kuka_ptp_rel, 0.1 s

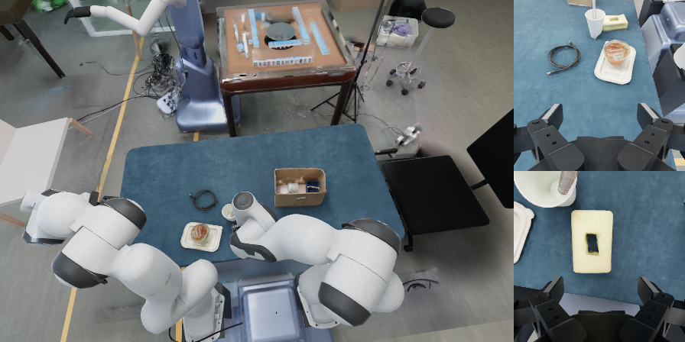R joints 17 -15 34 -161 13 148 -18, 253 18 129, 2 -2 -100, 19 -98 2, 85. L joints 35 13 20 -116 -29 88 109, 340 527 221, 1 -71 -71, -100 -3 1, 85. Camera -101 -3 1233, 50 -3 -86, -11 -99 -3

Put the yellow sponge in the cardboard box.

R: PTP_REL {A1 -0.02, A2 -0.05, A3 0.07, A4 -0.02, A5 0.19, A6 -0.02, A7 -0.08}
R: GRIP(85.0)
L: GRIP(85.0)
